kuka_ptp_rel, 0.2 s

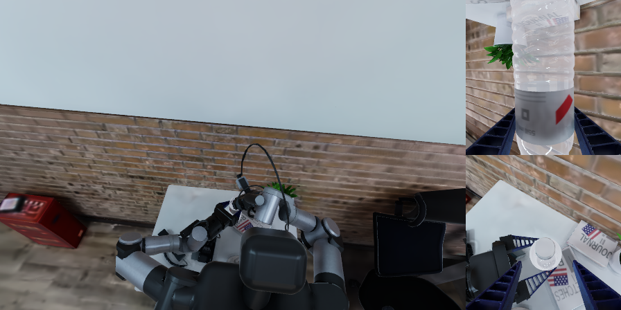R joints -76 -27 36 -114 -48 99 -45, 431 57 335, 55 38 -74, 57 -82 0, 66. L joints -38 66 -66 -122 142 -32 -10, 454 75 215, 78 -54 -32, 57 82 0, 65. Camera -109 65 1265, 65 4 -76, 10 -100 3

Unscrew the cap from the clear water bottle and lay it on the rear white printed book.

R: PTP_REL {A1 -0.70, A2 -0.06, A3 3.55, A4 3.75, A5 0.72, A6 -4.80, A7 0.05}
R: GRIP(65.0)
L: GRIP(24.4)
